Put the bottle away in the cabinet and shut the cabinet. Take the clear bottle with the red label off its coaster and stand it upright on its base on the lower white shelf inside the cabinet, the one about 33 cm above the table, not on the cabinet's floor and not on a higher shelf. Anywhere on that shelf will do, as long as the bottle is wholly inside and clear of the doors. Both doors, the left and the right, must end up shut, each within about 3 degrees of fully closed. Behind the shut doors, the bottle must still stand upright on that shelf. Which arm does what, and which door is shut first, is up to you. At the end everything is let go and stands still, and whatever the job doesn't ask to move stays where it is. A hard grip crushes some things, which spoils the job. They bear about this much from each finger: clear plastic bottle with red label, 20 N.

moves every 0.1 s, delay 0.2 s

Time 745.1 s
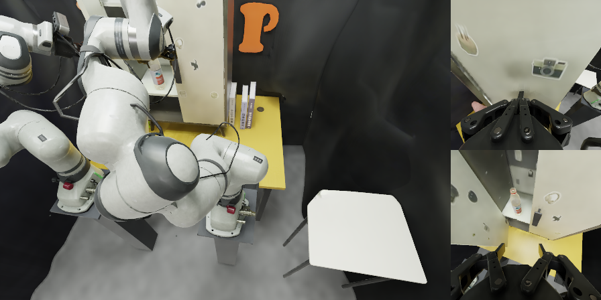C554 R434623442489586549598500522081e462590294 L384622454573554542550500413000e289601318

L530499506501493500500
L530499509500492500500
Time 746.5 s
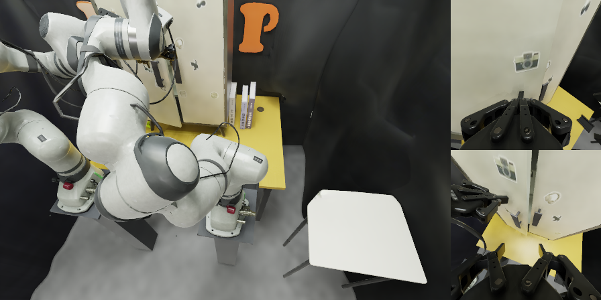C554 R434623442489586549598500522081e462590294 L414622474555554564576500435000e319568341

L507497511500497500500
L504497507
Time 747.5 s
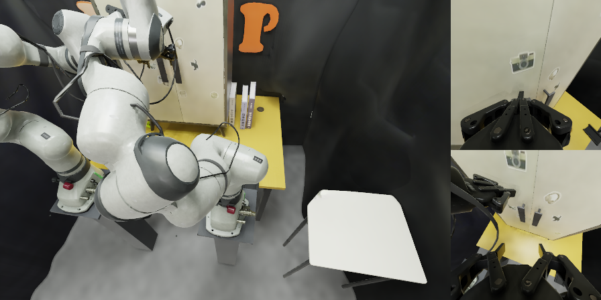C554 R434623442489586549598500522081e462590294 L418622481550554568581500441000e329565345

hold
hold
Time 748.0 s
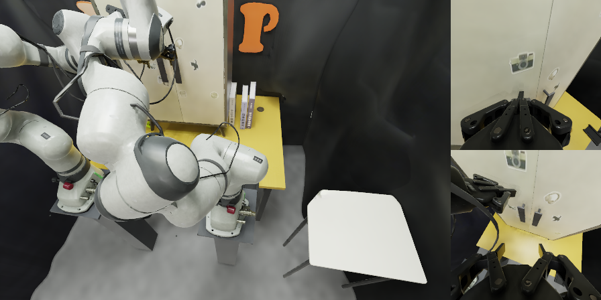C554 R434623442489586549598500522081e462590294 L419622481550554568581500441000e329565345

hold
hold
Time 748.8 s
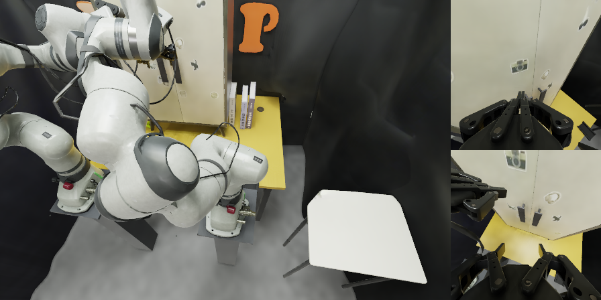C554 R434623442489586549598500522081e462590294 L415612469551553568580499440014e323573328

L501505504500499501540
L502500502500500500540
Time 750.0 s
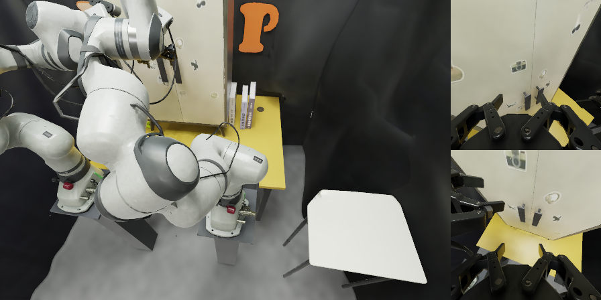C554 R434623442489586549598500522081e462590294 L414611468550553568581500441088e323575326

hold
hold
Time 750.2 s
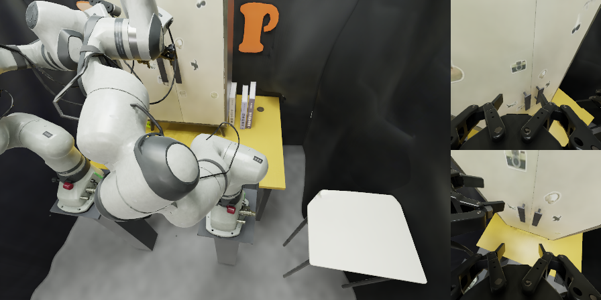C554 R434623442489586549598500522081e462590294 L414611468550553568581500441088e323575325

hold
hold
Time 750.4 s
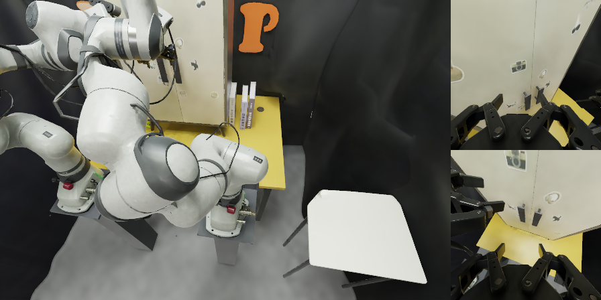C554 R434623442489586549598500522081e462590294 L414611468550553568581500441088e323575325

hold
hold
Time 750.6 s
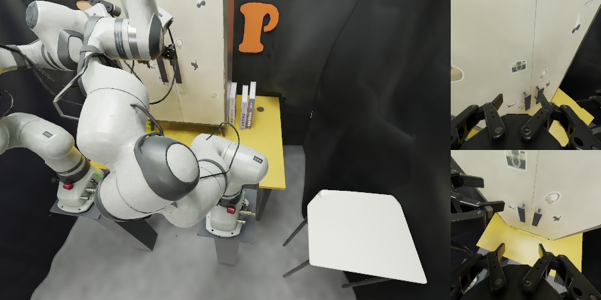C554 R434623442489586549598500522081e462590294 L414611468550553568581500441088e323575325

hold
hold
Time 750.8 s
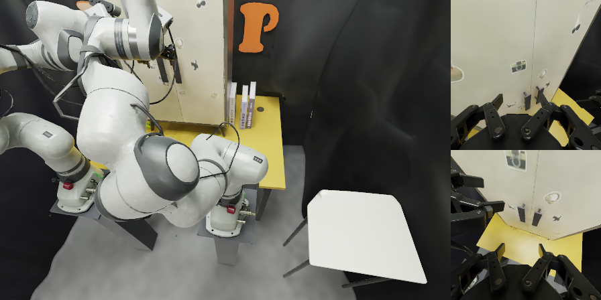C554 R434623442489586549598500522081e462590294 L414611468550553568581500441088e323575325

done
